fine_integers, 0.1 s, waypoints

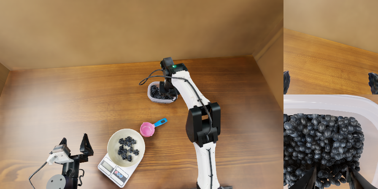R 484 -164 70, 10 -2 -99, -15 -99 1, 32. L 246 259 195, 100 3 -8, 5 -97 25, 88. Camera 71 -4 865, 47 -2 -88, -7 -100 -1
48403,-16433,6960,31154,-2349,1555,3175,24554,25863,19463,21859,3126,20216,8840

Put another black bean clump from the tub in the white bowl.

47826,-16414,5005,31115,-2296,949,3064,24553,25829,19521,21832,3103,20226,8840
